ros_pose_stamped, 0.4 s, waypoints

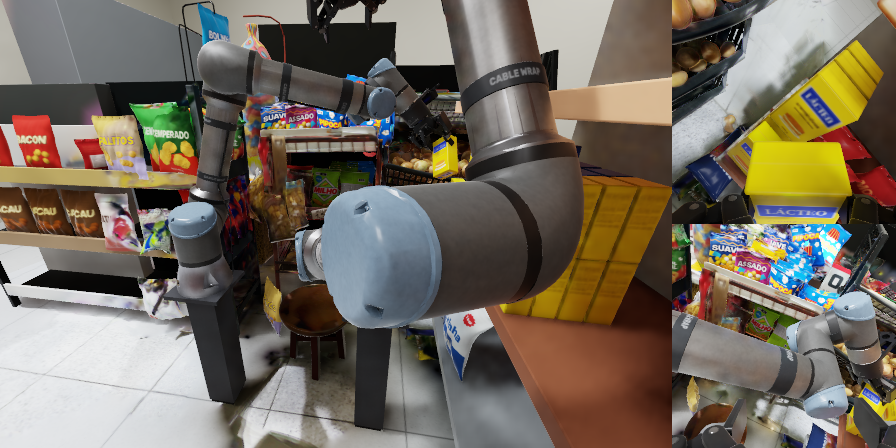R 50 -157 1084, 81 7 -59, 32 -89 32, 87. L 337 -429 825, 1 -69 -72, -66 -54 52, 61. Camera -631 -252 940, 91 16 -38, 17 -98 0
right_pose: {position: {x: 0.0505, y: -0.1569, z: 1.0843}, orientation: {x: 0.863, y: 0.222, z: 0.448, w: 0.072}}
right_gripper: {position: 0.0871}
left_pose: {position: {x: 0.3366, y: -0.4291, z: 0.8254}, orientation: {x: 0.868, y: -0.327, z: 0.135, w: 0.349}}
left_gripper: {position: 0.0608}

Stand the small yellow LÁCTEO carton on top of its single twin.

right_pose: {position: {x: 0.0497, y: -0.1573, z: 1.0846}, orientation: {x: 0.863, y: 0.220, z: 0.448, w: 0.072}}
left_pose: {position: {x: 0.3524, y: -0.4522, z: 0.8290}, orientation: {x: 0.701, y: -0.542, z: 0.282, w: 0.368}}
left_gripper: {position: 0.0206}
